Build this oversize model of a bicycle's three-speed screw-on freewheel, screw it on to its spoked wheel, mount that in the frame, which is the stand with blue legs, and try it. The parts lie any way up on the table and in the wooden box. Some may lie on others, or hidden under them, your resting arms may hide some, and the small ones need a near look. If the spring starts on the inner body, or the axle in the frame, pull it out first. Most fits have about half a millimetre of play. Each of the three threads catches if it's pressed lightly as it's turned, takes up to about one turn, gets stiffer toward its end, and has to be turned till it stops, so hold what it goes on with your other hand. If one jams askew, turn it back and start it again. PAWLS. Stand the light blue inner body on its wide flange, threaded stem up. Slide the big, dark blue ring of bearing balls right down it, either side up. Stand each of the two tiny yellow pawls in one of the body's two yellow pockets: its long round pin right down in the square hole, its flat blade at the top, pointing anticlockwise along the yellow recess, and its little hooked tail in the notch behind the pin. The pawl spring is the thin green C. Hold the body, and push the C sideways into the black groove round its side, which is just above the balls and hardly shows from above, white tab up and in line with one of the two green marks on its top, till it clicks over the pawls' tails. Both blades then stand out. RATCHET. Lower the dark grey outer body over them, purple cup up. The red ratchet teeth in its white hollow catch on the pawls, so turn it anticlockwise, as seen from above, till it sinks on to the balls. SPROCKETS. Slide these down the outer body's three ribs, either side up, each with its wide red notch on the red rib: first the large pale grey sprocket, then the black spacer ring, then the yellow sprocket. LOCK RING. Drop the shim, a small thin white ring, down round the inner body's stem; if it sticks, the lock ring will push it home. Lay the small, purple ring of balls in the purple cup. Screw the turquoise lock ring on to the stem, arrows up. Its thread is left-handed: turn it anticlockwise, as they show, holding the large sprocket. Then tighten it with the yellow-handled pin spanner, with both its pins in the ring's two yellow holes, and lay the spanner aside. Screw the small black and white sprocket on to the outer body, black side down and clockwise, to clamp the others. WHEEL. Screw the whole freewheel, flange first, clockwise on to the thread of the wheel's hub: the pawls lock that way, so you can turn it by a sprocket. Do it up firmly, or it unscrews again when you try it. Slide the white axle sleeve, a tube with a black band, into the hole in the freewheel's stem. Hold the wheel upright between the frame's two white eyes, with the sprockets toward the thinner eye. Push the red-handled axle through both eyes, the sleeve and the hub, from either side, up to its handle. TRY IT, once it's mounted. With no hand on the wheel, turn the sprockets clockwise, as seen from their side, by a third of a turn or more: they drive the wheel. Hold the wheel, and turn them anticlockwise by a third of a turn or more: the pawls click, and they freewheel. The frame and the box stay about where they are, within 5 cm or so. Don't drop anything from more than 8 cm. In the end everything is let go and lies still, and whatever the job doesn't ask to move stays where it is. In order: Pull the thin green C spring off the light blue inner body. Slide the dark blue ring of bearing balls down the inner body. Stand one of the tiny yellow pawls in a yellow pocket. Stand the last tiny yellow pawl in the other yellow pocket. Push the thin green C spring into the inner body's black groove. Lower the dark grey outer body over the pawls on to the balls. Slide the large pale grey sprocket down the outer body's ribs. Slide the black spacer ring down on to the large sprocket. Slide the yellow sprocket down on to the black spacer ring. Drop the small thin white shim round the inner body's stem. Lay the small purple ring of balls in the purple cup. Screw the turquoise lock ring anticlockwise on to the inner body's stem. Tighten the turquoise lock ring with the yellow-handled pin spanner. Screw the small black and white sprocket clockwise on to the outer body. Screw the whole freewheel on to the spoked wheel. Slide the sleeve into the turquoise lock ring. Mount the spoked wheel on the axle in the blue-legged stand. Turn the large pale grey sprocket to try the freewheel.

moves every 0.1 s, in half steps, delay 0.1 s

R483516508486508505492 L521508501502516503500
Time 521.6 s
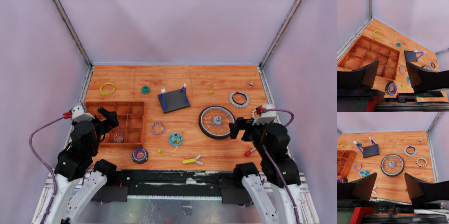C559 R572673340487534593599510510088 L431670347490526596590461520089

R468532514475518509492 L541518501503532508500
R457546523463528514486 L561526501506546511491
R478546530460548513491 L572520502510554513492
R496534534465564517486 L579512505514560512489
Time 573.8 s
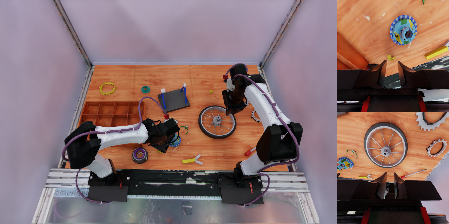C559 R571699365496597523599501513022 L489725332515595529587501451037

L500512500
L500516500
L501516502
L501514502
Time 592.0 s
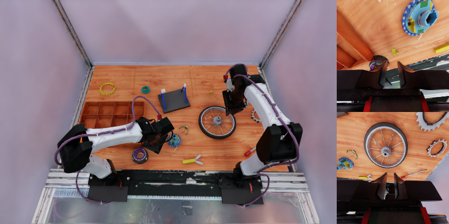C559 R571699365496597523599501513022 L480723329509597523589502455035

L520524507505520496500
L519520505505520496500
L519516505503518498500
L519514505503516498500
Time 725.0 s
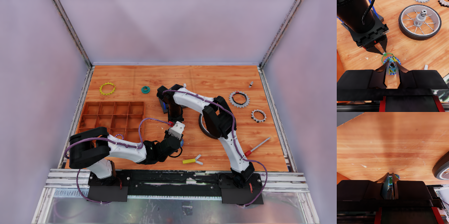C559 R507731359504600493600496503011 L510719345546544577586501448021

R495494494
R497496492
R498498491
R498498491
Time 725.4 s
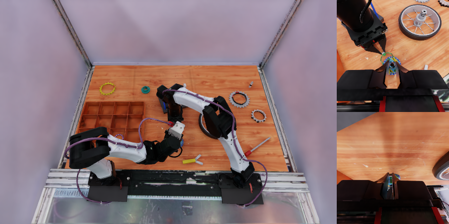C559 R506730360503600493600497503011 L510719345546544577586501448021

R498498491
R500498493
R501498494
R502498496
R502498496
hold
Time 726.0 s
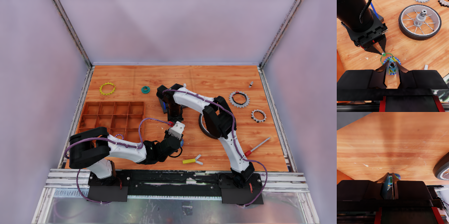C559 R506730359503600493600497503011 L510719345546544577586501448021

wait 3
R503500500
R506502501500502500490
R504504499
R506504495499500498490
R505502494
R504500492
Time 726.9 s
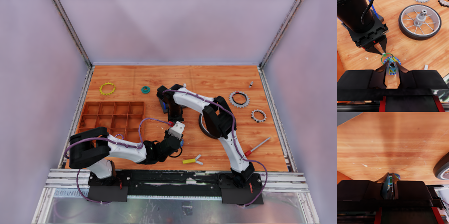C559 R506731359503600492600497503011 L510719345546544577586501448021

R503500490499500498490
R501498489499498498490
R501496494
R501496494
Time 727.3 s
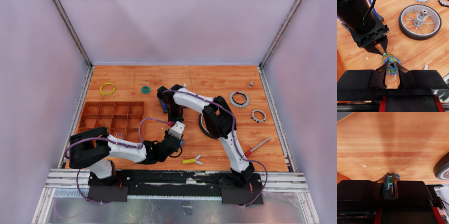C559 R507731358504600491600496503011 L510719345546544577586501448021

R499496496
R499496496
R499496496
R499496496
R499496496
R499496496
R499496496
R499496498
R499496498
R497496500
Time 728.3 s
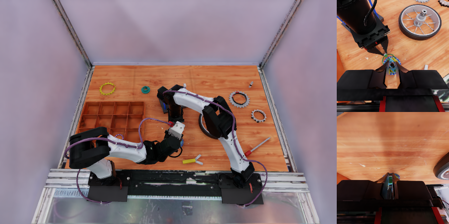C559 R507731358504599491600496503011 L510719345546544577586501448021

R497496500
hold
hold
hold
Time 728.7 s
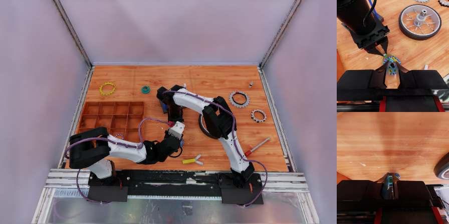C559 R507731357504600491600496503011 L510719345546544577586501448021

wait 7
R500500503
R500502503
hold
hold
hold
hold
R503504500
R503504500497502500490
R503504500
R502504499
R500504500
R500504500
R500504500
R499506498
R498504501
R498504501
R500504500
R498504501
R498504501
R498504501
R498504501
R500506500
R502506499
R502508499
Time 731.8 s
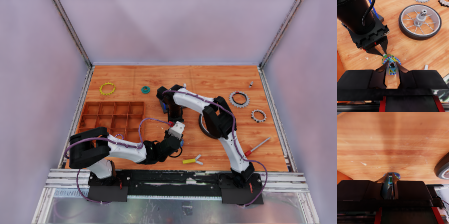C559 R506730357503600491600497503011 L510719345546544577586501448021

R504506499
R504506499
R504506499
R502504499
R502504499
R502504499
R502504499
R502504499
R500504500
R502504496
R502504493500498497490
R501502489
R503502488
R506502485499498496490
R505502481
R507502482
R505502484
R503500485
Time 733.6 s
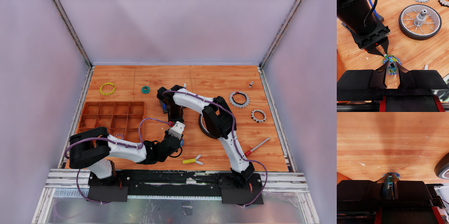C559 R507731357504599489600496503011 L510719345546544577586501448021

R503500485
R502500486
R502500486
R502500486
R502498486
R498496491
R498496491
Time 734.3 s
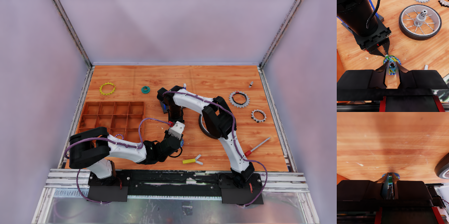C559 R508732356505599489600496503011 L510719345546544577586501449021

R498494491
R498492491502496499490
R498490491
R498488491
R498488491
R497490492
R497490492
R495490494
R495490494
R495490494
R495490494
R495490494
R495488494504496502490
R495488494
R495488494
R497486492
R495486491
R495484491
R495486491
R495486491
R494486492
R495486491
R495486491
R495486491
R495486491
R495486491
R495484491
R495482491
R495482491
R494480489502496503490
R493480490504496505490
R493478490504496505490
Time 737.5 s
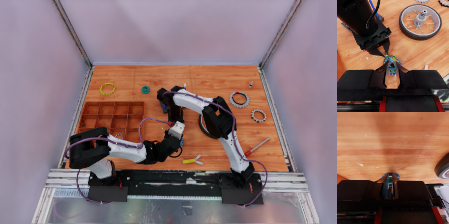C559 R508732356505599489600495503011 L510719345546544577586501449021

R493478490504496505490
R493480490502496503490
R493480490502496503490
R493480490
R493480490
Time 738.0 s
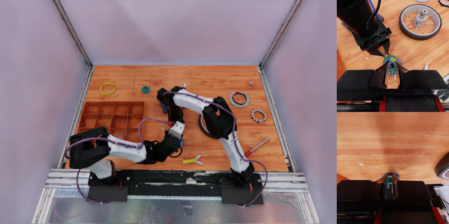C559 R507731356505599491600495504011 L510719345546544577586501449021

R495482494
R495482496
R496484498
R496484498
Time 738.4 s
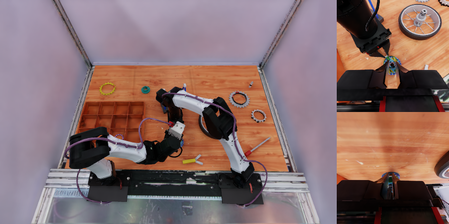C559 R507731355506599492600495505011 L510719345546544577585502448021

R496484498
R496484498
R496486495
R497486492498498504490
R497488490
R498494484
R499502483494498499490
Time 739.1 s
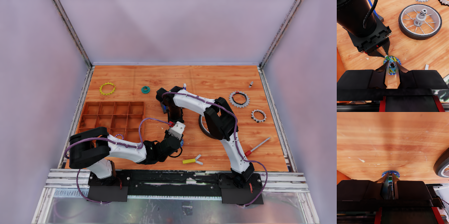C559 R507729355505600493600496505011 L510719345546544577585503448021

R499504478493496498490
R499504476493496498490
R499504473493496498490
R499504473493496498490
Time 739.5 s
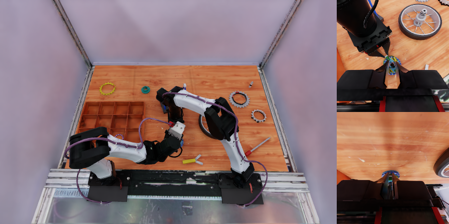C559 R507729355504600494600496505011 L510719345546544577585502448021

R498504474492496496490
R499506476490496497490
R499506476490496497490
R499506476490496497490
R499506476490496497490
R499504476490496497490
R499506476490496497490
R500508477490498497490
R499508478489498496490
R500510480489498496490
R498512481489498496490
R498514481489498496490
R499516483489498496490
R498516484489498496490
R499516483489498496490
R499516483489498496490
R498516484489498496490
R498516484489498496490
R498516484489498496490
R498516484489498496490
R498516484489498496490
R498516484489498496490
R498516484489498496490
R498516484489498496490
R498516484489498496490
R498516484489498496490
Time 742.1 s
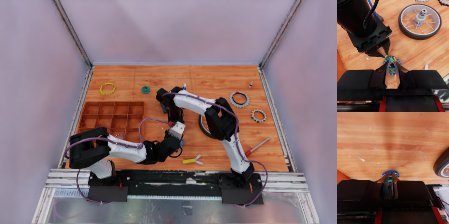C559 R507729355504600494600496506011 L510719345546544577585502448021

R498516484489498496490
R498516484489498496490
R498516484489498496490
R498516484490498497490
R498516484490498497490
R498516484489498496490
R498516484490500497490
R498516484490498497490
R498516484490498497490
R498516484489500496490
R498516484489500496490
R498516484490500497490
R498516484490498497490
R498516484490498497490
R498516484489498496490
R499518488490500497490
R500522493490500497490
R500524497490498497490
R500526500490498497490
R500526500490500497490
R500524500490500497490
R500522500490500497490
R499518498490500497490
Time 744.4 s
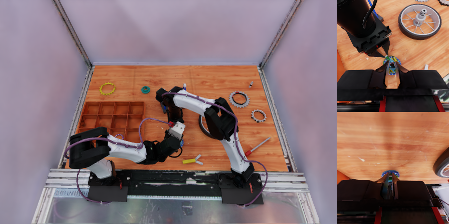C559 R507729355505600494600496507011 L510719344546544577585502448021

R499516498492500499490
R500514500492500499490
R500514500493500498490
R500514500493500498490
R500514500493502498490
R500514500493502498490
R500514500493500498490
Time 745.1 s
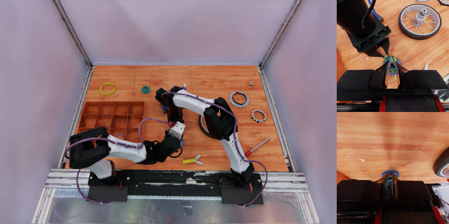C559 R507729355506600493600495507011 L510719344546544577585502448021

R500512500494500499490
R499512498
R499512498
R500512500
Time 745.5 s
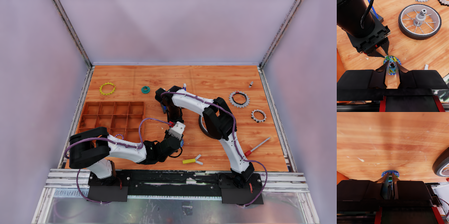C559 R507729355507599492600494508011 L510719344546544577585502448021

R500512500
R499512498
R500512500
R500510500
R500514500
R499516498497502500490
R500518500
R500522500
R500522500496502498490
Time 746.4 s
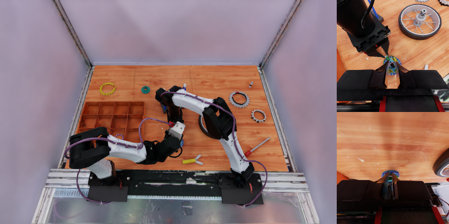C559 R507729355506599491600495508011 L510719344546544577585502448021

R500524500
R504522505
R504522505
R504522505
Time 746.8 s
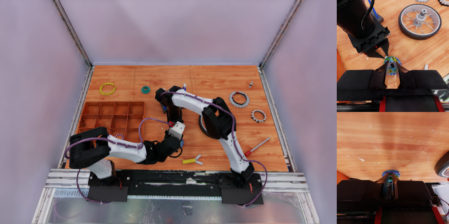C559 R507730354505599489600495508011 L510719344546544577585502448021

R504522505
R504522505
R504522505
R504522505
R504522505
R504522505
R504522505
R505524504
R505526504499502496490
R506528505
R506530505498502494490
R506532505498502494490
R506532505500502493490
R506532505501502494490
R506532505501502494490
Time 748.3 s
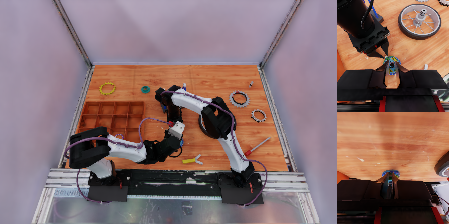C559 R507730354506599487600495508011 L510719344546544577585502448021

R506532505
R506532505
R506532505
R506532505501502494490
R506532505
R506532505
R506532505
R506530505
R508532507501502494490
R507532510
R509534511
R508534514504502495490
R510532513504500495490
R510532513505500494490
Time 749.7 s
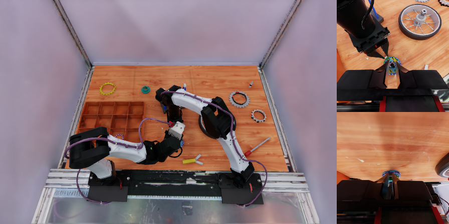C559 R506730354505599486600496507011 L510719344546544577585502448021

R510532513505500494490
R510532513505502494490
R510532513505500494490
R510532513505500494490
R510532513505500494490
R510532513505502494490
R508534514505502494490
R509534515505502494490
R509536515505500494490
R509538515505500494490
R509538515505500494490
R511538517505500494490
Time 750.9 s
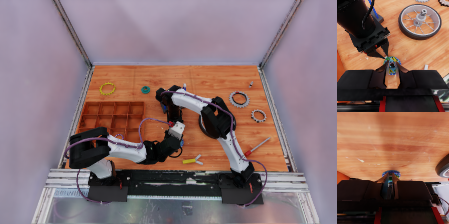C559 R506730354505599485600496507011 L510719344546544577586502448021

R511536517507500492490
R511536517507500492490
R511536517507500492490
R511536517507500492490
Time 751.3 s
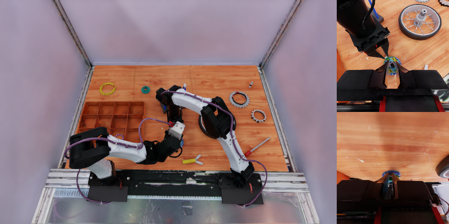C559 R506731354504599484600497507011 L510719344546544577586501448021

R511536517507502492490
R511536517507502492490
R511538517508502491490
R510538520508502491490
R510540520508502491490
R511542521508502491490
R511542521508502491490
R511540521508502491490
R512538526511500491490
R512538526511500491490
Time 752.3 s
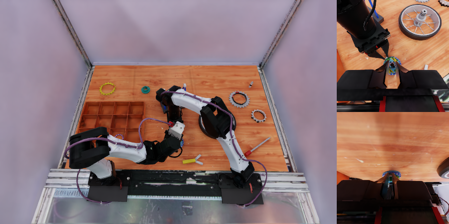C559 R506731353504598483600497508011 L510719344546544577586501448021

R512538526511500491490
R511538527511500491490
R512538526511502491490
R512538526511502491490
R514534525513502490490
R517532522513502490490
R517528519511502491490
R519526518511502491490
R521524514513502490490
R520524510513502490490
R520522507513502490490
R521522504513502490490
R520522507511502489490
R519522508511500489490
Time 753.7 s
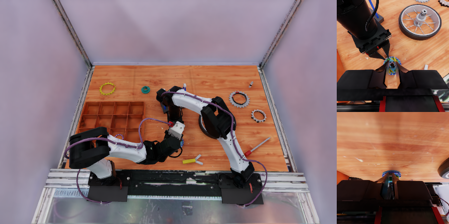C559 R506731353503598483600498507011 L510719344546544577586501449021

R519522511511500489490
R519522511511500489490
R519522511511500489490
R519522511511500489490
R519522511511500489490
R519522511511500489490
R520520510511500489490
R522518509511500489490
R524516505511500489490
R524514505511500489490
R524514502511500489490
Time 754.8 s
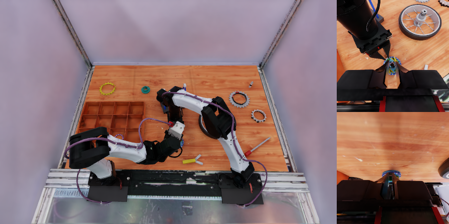C559 R506731352503598483600499507011 L510719344546544577586501449021

R524512499510500487490
R525512496510500487490
R525510493510500487490
R525510493510500487490
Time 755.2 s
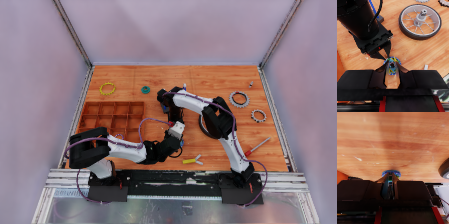C559 R507731352502599483600499507011 L510719344546544577586501449021

R524510495509500485490
R524510495509500485490
R524510495509500485490
R524510495509500485490
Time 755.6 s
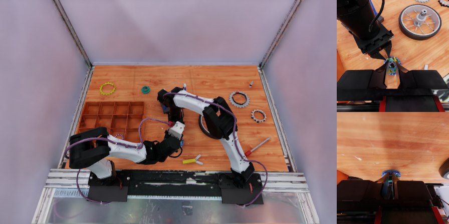C559 R507731352501599484600500507011 L510719344546544577586501449021

R524510495509500485490
R523510497509500485490
R523510497509500485490
R523510497509500485490
R522508493509500485490
R524506489509500485490
R523504485509500485490
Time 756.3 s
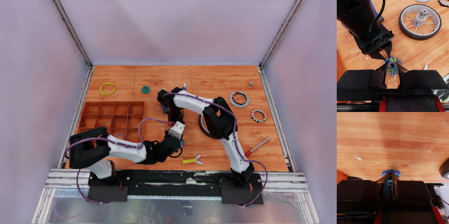C559 R507731352501599484600500507011 L510719344546544577586501449021

R524502482508500484490
R524504482506500485490
R524504482506500485490
R524504482503500485490
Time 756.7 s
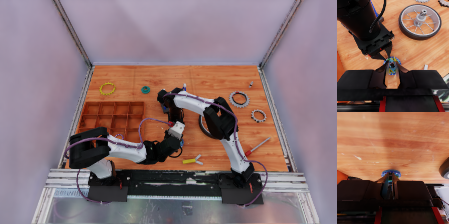C559 R507731352501599486600500507011 L510719344546544577586501449021

R524504482503500485490
R524504482503500485490
R524504482503500485490
R524504482503500485490
R524504482503500485490
R520502487503500488490
R515500491501500492490
R511498494502500496490
R509498498500500500490
R504496499
R502496499
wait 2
R502496499500502500514
R502496499500502500511
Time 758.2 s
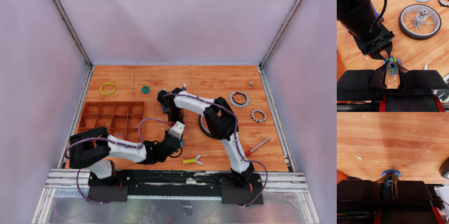C559 R507731352501599486600500507011 L510719344546544577586501449021

R502496499500502500510
R505498504 L498500504
R505498504 L498500504
R505498504 L498500504
R504498512
R503496518
R503496520
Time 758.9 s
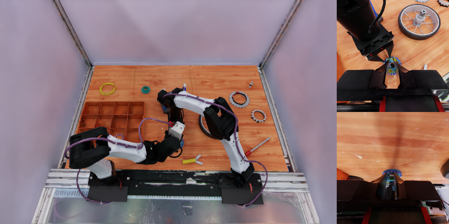C559 R506731351500599485600501507021 L510719344546545577585501448021

R502498526
R504504532
R505510536
R507516535505500496500
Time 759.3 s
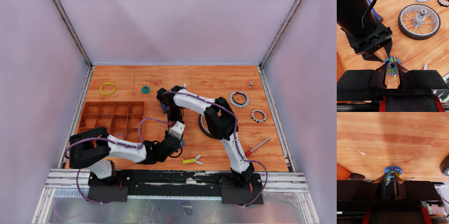C559 R506728351500599483600501506021 L510719344546545577585501448021

R506518534508500497500
R507520535509500498500
R507520535509500498500
R507520535510500500500
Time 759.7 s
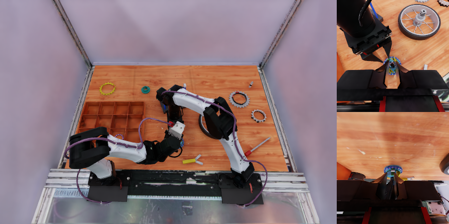C559 R505727351500598481600501506021 L510719344546545577585501448021

R507520535512498499500
R506520534512498499500
R502518529510498500500
R501512524510498500500
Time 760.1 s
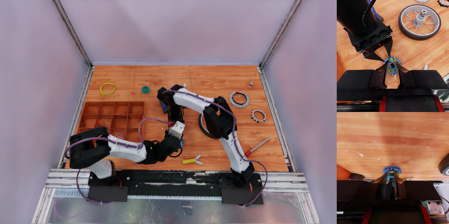C559 R507728352501598481600500506021 L510719345546544577585501448021

R497504520510500500500
R498500514507500500500
R498498507
R498496504
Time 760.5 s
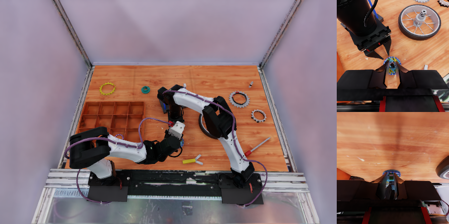C559 R507730354501599484600500507021 L510719345546544577585501448021

hold
hold
hold
hold
